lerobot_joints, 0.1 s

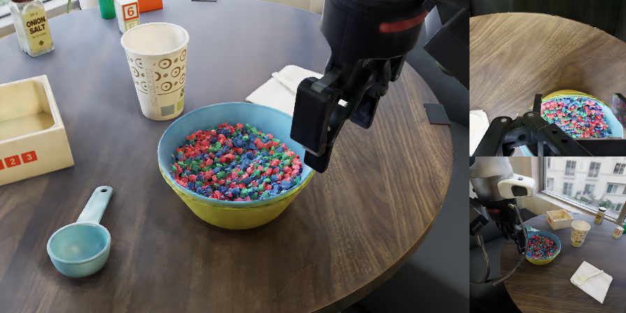R joints 1 -23 -1 -138 -2 121 -9, 453 -6 139, 10 -2 -99, -15 99 -4, 74. Camera 231 315 442, 57 -50 -65, -66 -75 0
{"j1.pos": 0.6, "j2.pos": -22.8, "j3.pos": -0.6, "j4.pos": -137.7, "j5.pos": -2.2, "j6.pos": 121.4, "j7.pos": -8.5, "grip.pos": 85}

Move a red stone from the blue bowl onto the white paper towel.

{"j1.pos": 1.2, "j2.pos": -10.7, "j3.pos": -0.1, "j4.pos": -125.4, "j5.pos": -1.0, "j6.pos": 118.6, "j7.pos": -7.5, "grip.pos": 85}
